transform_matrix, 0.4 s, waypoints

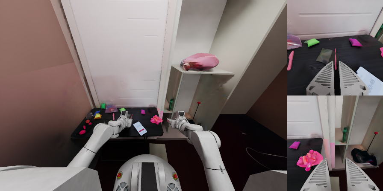R 411 -217 78, 82 0 -58, 0 -100 0, 59. L 455 170 26, 78 -10 -61, -13 -99 0, 16. Base. Camera -123 28 633, 87 1 -50, 1 -100 0
right matrix: 0.577 -0.003 0.816 0.411 -0.004 -1.000 -0.002 -0.217 0.816 -0.002 -0.577 0.078; gripper: 0.059
left matrix: 0.607 -0.129 0.784 0.455 -0.080 -0.992 -0.101 0.170 0.791 -0.001 -0.612 0.026; gripper: 0.016
base: 0.000 0.000 0.000

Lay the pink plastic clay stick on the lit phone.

right gripper: 0.060
left matrix: 0.601 -0.128 0.789 0.463 -0.077 -0.992 -0.102 0.169 0.796 0.001 -0.606 0.017; gripper: 0.015
base: 0.000 0.000 0.001
